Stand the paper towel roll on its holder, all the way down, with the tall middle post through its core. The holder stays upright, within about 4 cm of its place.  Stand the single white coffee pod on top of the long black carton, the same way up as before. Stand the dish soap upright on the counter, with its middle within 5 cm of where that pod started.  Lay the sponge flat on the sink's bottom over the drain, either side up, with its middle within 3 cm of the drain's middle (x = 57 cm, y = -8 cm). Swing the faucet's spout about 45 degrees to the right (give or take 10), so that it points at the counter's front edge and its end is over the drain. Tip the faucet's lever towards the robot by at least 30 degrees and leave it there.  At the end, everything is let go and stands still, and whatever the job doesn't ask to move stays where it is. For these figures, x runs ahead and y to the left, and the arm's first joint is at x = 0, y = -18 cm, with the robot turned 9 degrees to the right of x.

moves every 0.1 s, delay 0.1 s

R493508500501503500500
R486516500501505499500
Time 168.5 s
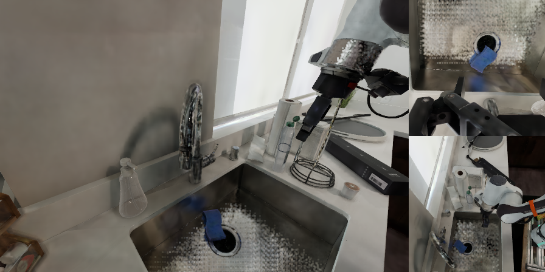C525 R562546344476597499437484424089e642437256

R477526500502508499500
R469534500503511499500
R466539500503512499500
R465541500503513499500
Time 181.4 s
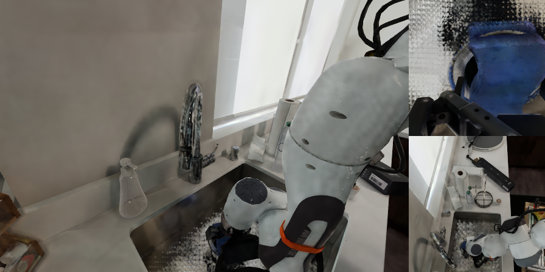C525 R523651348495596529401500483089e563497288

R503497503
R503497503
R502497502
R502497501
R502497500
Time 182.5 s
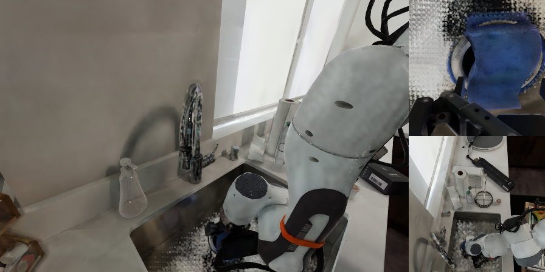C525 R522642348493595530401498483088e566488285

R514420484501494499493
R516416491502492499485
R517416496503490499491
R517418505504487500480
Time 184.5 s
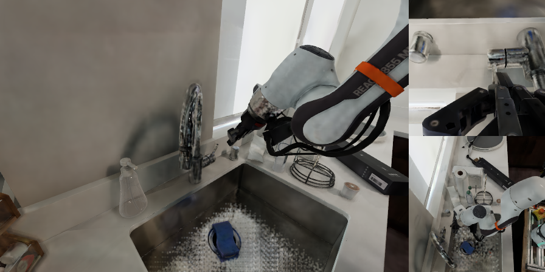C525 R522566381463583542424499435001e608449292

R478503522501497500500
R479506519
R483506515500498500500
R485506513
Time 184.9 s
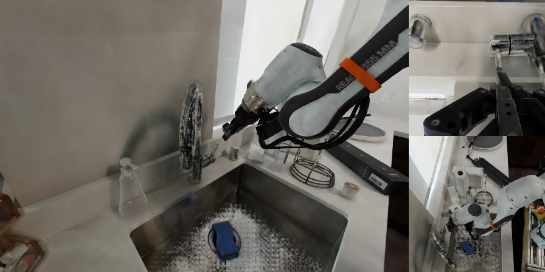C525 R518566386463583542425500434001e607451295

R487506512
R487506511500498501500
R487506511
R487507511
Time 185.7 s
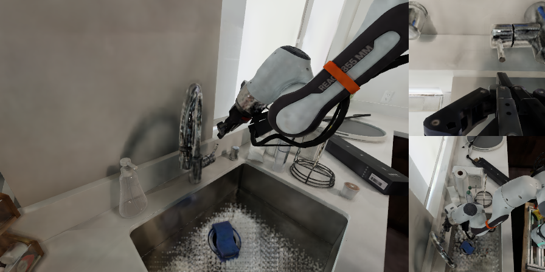C525 R515566390461582542426499433001e606454298

R494505503
R495505503
R495504503
R495504503
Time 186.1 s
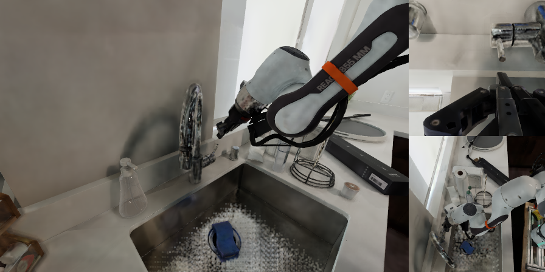C525 R514567391461582542426499433001e605455299

R497503502
R498502501
hold
hold
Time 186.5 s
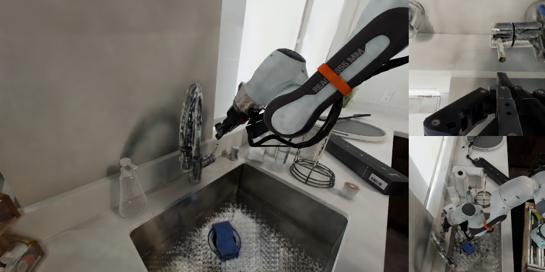C525 R513568391461582541427499432001e605456300

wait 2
R497506503
R492513507
R490520509
R488526510
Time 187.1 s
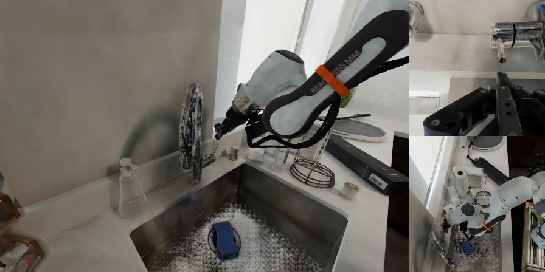C525 R512570392461582541427499432001e604457302

R496524501
R504520492
R505511491
R509510487
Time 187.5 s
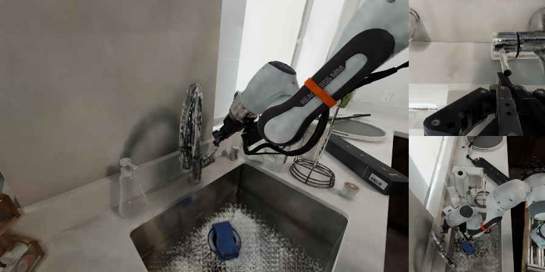C525 R512577392462583540427500432001e601460304

R511509485
R513510484
R513510484
R510507486
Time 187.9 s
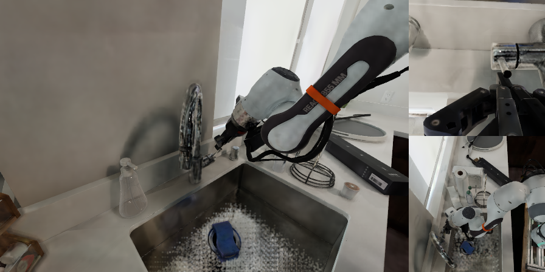C525 R514580390462583541428500431001e600460303

R509506487501502502500
R508505488501502502500
R507505488501502502500
R507506488500502503500
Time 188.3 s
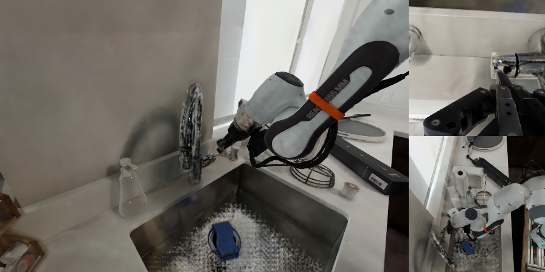C525 R516582388462583541428501431001e599460302

R507506489500502503500
R506505491500502503500
R505503493500502502500
R503501494500502502500
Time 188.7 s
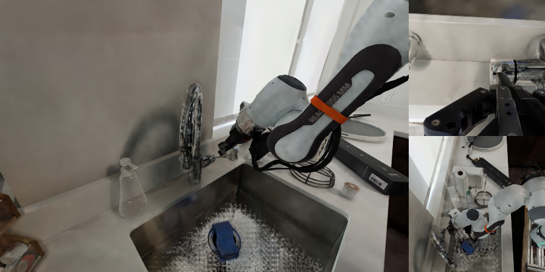C525 R517583387462583541428501431001e598460301

R502500494501502503500
R502500494501502503500
R502500494500502503500
R502500495
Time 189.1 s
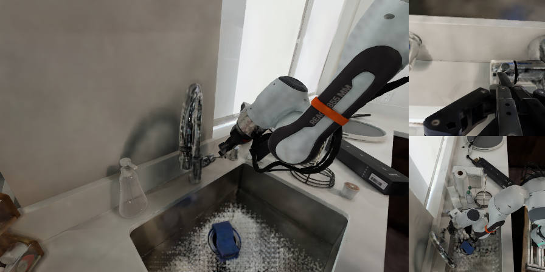C525 R517583386462582542427501432001e597460301

R502500496
R501499498
R501499499
hold
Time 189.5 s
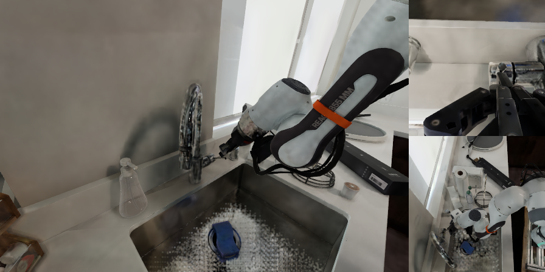C525 R518584385461582542426499432001e597460301

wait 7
R504491495498500498500
R508483491496500497500
R511476486494499495500
R513471482493499493500
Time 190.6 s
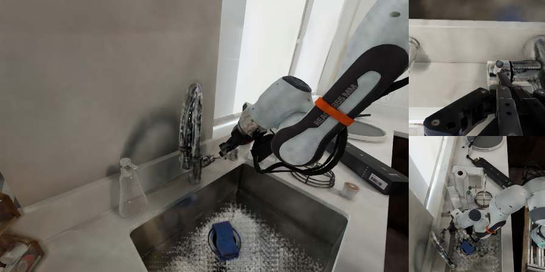C525 R518581384461583540426498432001e600458300

R515469481492498492514
R516469479492497492500
R513471476492496491506
R511472473492496491500
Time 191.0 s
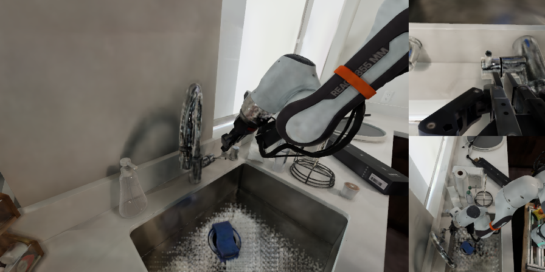C525 R520572379466588533427498432015e609452296

R507473470491495491500
R505473468490495492505
R502465459489497492516
R500457452488500492515
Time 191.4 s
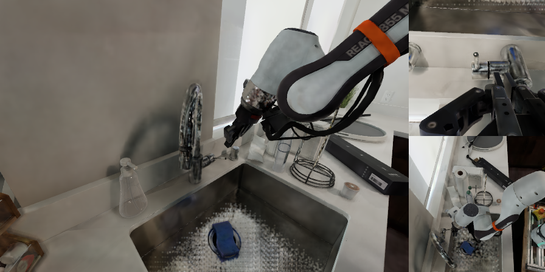C525 R521563369473593524428497430020e615445287

R497450445487505494520
R494444442488509496511
R493443441488515498521
R491443439489520500512
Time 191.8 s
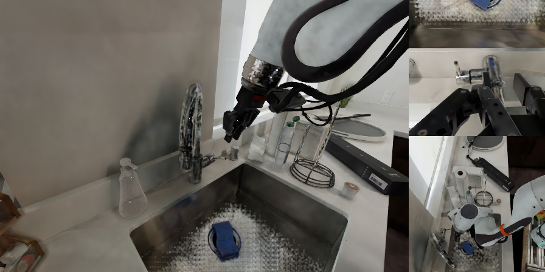C525 R519550355479596517424495436036e618441277

R490445439489523501521
R489445439490525502514
R486447443490525502521
R483448446490525503514
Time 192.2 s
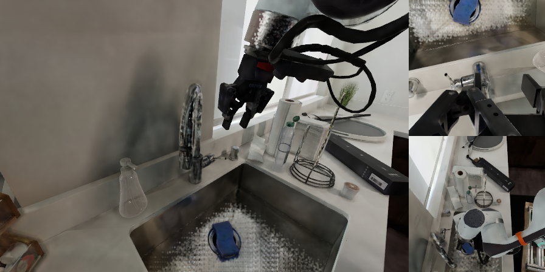C525 R517534339482597515411490456058e623438265

R477452454489525503519
R471456460489526503514
R461465474489524502516
R453473486489523501511
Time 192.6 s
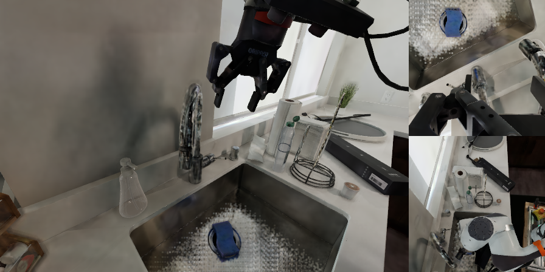C525 R511521327482597514403485482077e625438259

R457483495490517501507
R453495509491515500506
R453503517491514499505
R457506517492512499500
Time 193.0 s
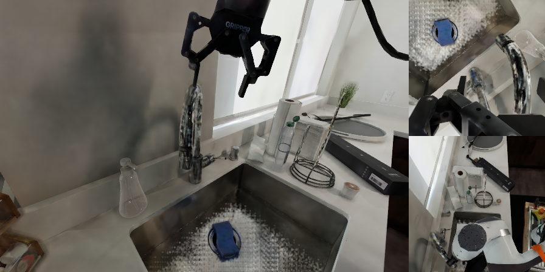C525 R502516328483598513401483500088e620439265

R465512517493508499500
R474515516494505499500
R482516514495503499500
R486513512496502499500
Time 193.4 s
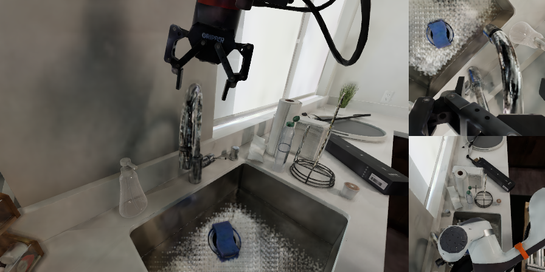C525 R496521333484598511402484508088e614442274

R488510511496502500500
R490508510497501500500
R491507509
R491507508
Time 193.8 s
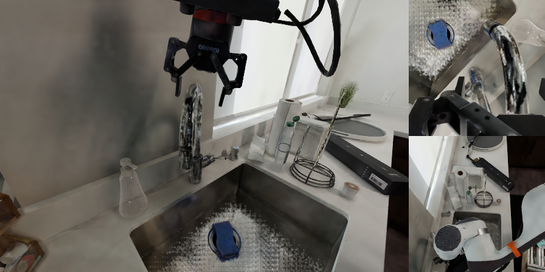C525 R495524336486598510402485510088e612443278

R491507508
R491507508
R490506508
R489504506
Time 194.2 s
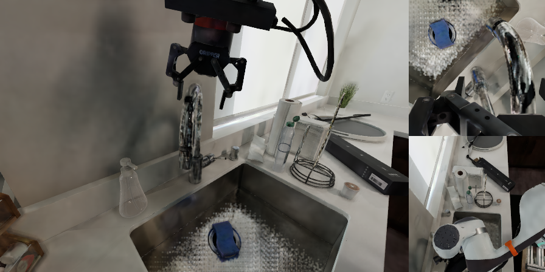C525 R496526337487599510402486511088e612443279

R489502505
R489501504
R489501504
R490501503
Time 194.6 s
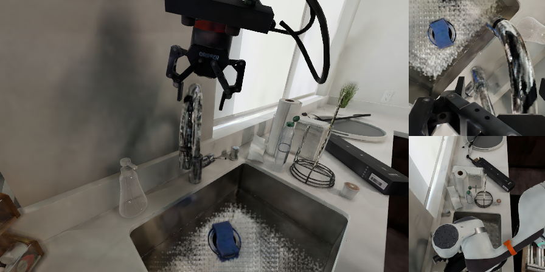C525 R495526338486599509402485511088e611444280

R492501502
R495501500
R497500499
R499499498
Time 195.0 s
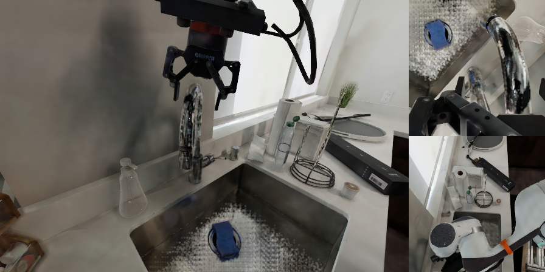C525 R493527340485599508402484511088e610444281

R500499497
R501499497
R501499497
R502499498
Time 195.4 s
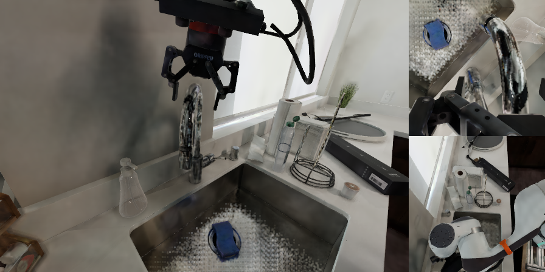C525 R493526339485598508402484510088e610445281

R502500499
R503500499
R503500499
R503500499
R512500500501498499500
R521500500501495499500
R535500502503488498500
